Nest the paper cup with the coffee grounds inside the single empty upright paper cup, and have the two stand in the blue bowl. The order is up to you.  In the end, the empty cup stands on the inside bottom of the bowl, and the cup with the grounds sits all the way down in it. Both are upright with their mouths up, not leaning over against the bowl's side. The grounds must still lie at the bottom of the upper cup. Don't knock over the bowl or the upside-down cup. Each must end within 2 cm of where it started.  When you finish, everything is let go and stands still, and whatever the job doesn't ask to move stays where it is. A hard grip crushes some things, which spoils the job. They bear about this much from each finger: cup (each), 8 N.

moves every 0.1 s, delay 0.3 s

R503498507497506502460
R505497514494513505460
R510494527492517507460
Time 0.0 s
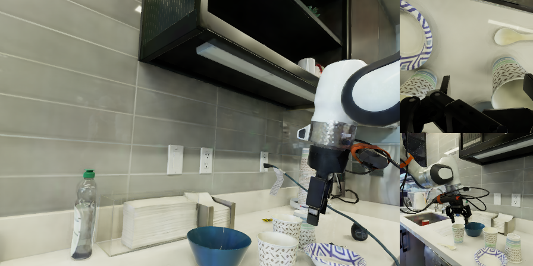C496 R567538386494598517440510421083e643430290

R514491538491519507460
R513491537492516505467
R513493540491516505476
R512494541491515505484
R511495539491514505493
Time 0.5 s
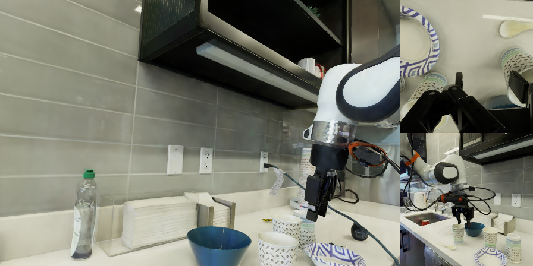C496 R571537393490599514428502430051e642430293

R512498542491514505500
R513500544491515506500
R511501541491513505500
R513504543491513505500
R512506545491513506500
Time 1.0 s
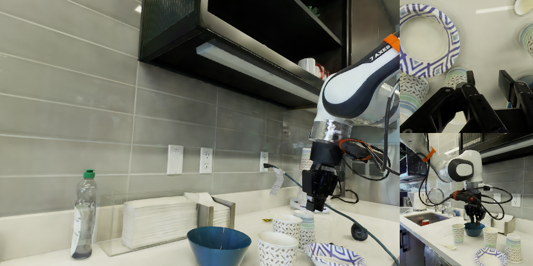C496 R576535407485599508416492446031e638430301

R511507542492512506500
R510508539492512505500
R508508534493510505500
R506507530493509505500
R504505525494507504500
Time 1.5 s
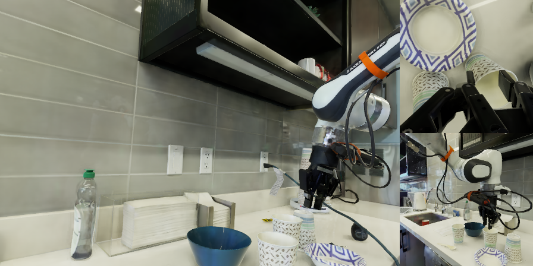C496 R582537421480598503409482463031e632432312

R504503521495506504500
R502501516496504503500
R501500513496505503500
R501499511495506504500
R501499510495507504500
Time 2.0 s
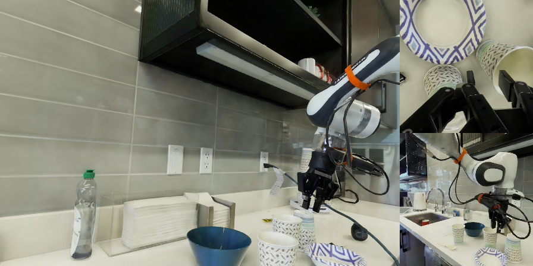C496 R585540430476597500406477475031e628435321

R502500511494508505500
R502500511494509505500
R501500509495507504500
R499499506496505502500
R498498504497503502500
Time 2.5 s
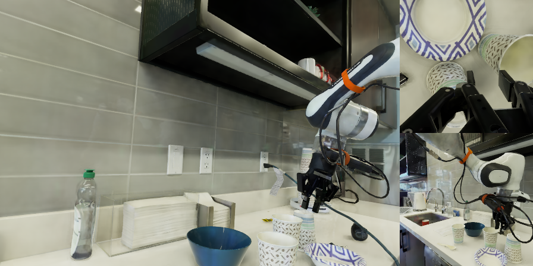C496 R586541434473596498405473482031e627436324

R497496502498502502500
R497496501498502502500
R497496501498502502500
R498497501
R500498501
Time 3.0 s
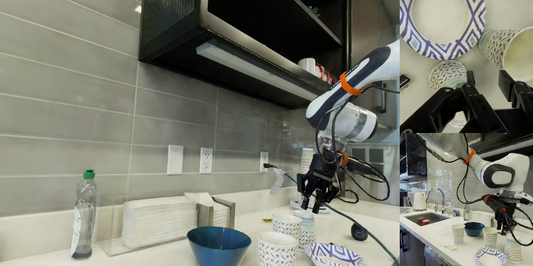C496 R587542435471596497405471487031e626437326

hold
hold
hold
hold
hold
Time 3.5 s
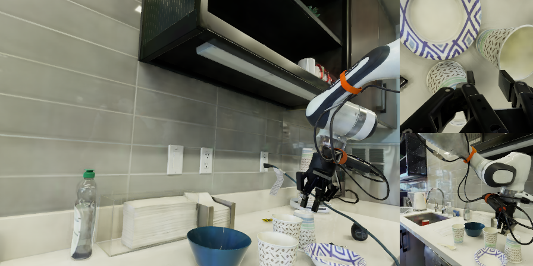C496 R586541436469595496406469489031e626437327

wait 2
R493501495
R486501491
R479506486
R476509484
R478511483
R485513488
R491514493
R496514496
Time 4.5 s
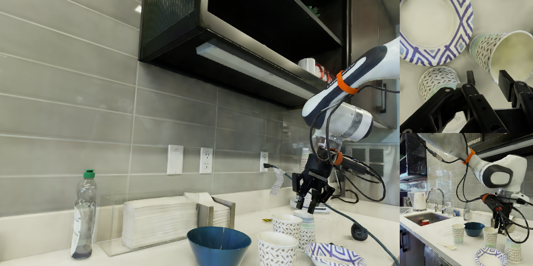C496 R581542433470595494406469489031e625437327

R497512498
R497512499
R497512499
R496512499
R497512499
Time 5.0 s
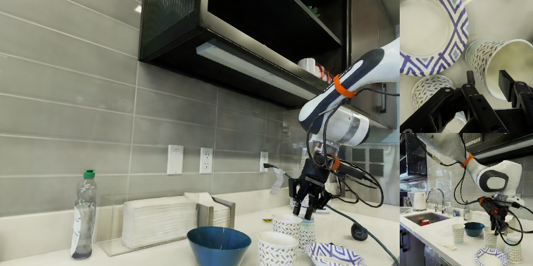C496 R579546431470595494405469489031e624438327

R497509499503499500500
R498507499503499500500
R498504499503499500500
R498503499503499500500
R498503499503499500500
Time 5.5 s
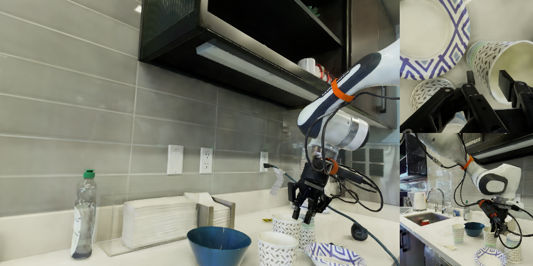C496 R578549431470595494405469490031e624438328

R498502498503499500500
R499501498
R500499498
R501497498
R501496498
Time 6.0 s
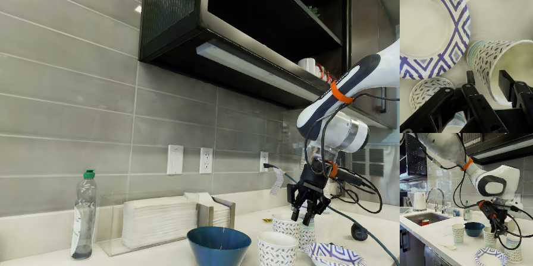C496 R577550431470595496405470489031e623438328

R501496498
R501497498
hold
hold
hold
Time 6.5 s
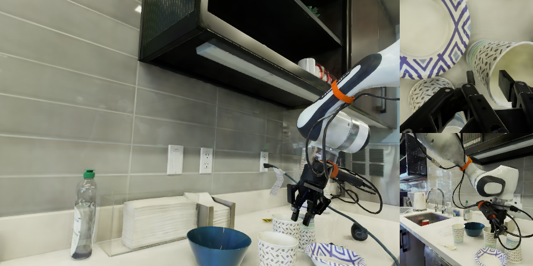C496 R577550431470595497405470489031e623438327

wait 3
R499502502
R498503502
R498503502500500500469
R498503502500500500469
R498503502500500500471
R498503502500500500480
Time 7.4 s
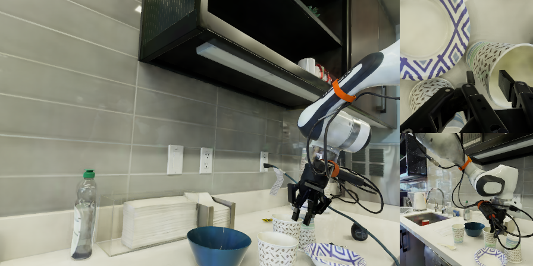C496 R578550430470595497405470489030e624438326

R498503502500500500489
R498503502
R498503502
R498503502
R498503502
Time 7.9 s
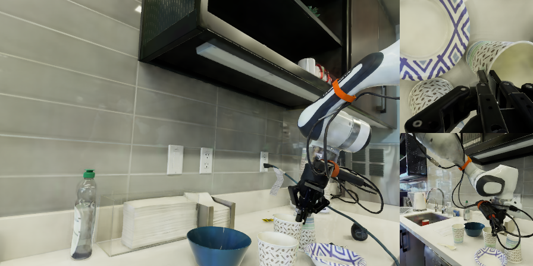C496 R577550430470595497405469489004e624438326

R499503502
R499503502
R499503502
R499495502
R499486502
R498465502
R498445501
R489431495
R481423487
R472437480498500498496
R466454477498501497496
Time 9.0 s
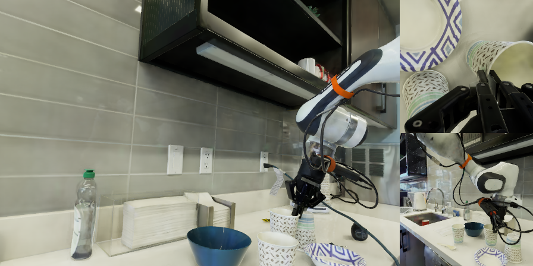C496 R575544432468595498406468488004e624437326

R466471477497501496496
R466484478497501496496
R467489480498501495496
R467491483498501495496
R480492490499502495496
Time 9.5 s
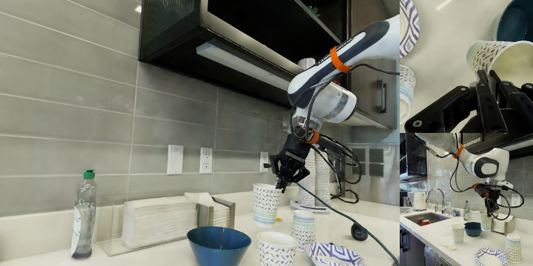C496 R559527428466594497407466487004e624436321

R479493492499502496496
R476493493500502496496
R470493493500502496496
R478493495501502496496
R479494496501502496496
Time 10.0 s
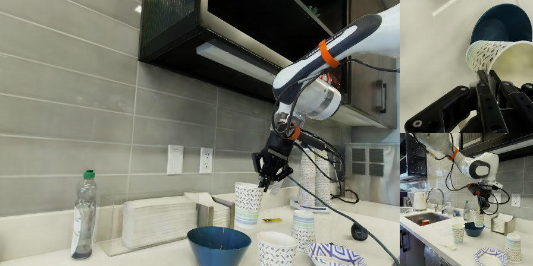C496 R545527422467594495407466487004e621436321

R483495498501503496496
R485495499501503496496
R487495499501503496496
R490495500501502496496
R496494501502502496496
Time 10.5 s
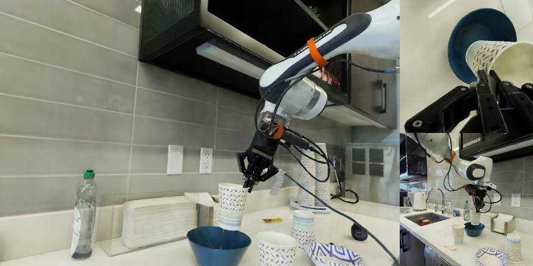C496 R533527418467594494407466487004e617437322

R498494502502502496496
R500493502502502496496
R499493501501502496496
R499493501501502497496
R498494501501502497496
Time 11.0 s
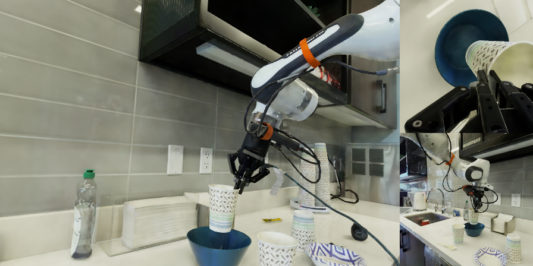C496 R527528416467594494407467487004e615439323

R500494502502502497496
R502493502502503497496
R504492503501503496496
R506491503501502496496
R508491503501502496496
